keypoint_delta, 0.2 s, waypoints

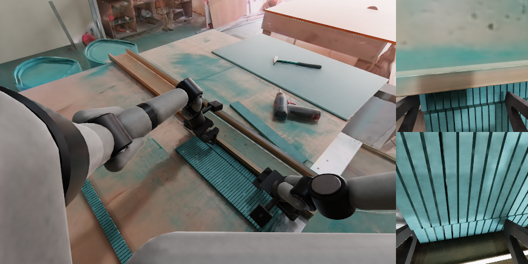R 233 563 275, 7 95 30, -67 -18 72, 90. L 32 552 512, 34 94 8, 61 -15 -78, 89. Base. Camera 585, 0 72 70, 100 -1 0

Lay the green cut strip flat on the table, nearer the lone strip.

R501478501495499505501499498 L494479500505495492502502499 B500500501
